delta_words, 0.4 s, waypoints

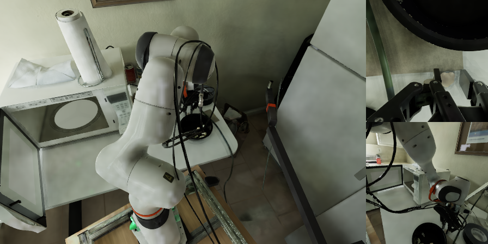R 29 841 827, 4 99 -13, -95 -1 -31, 32. Camera 862, 0 74 67, 100 0 0

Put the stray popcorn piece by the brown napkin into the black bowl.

R right 1 down 6 away 2 tipaway 1 close 1
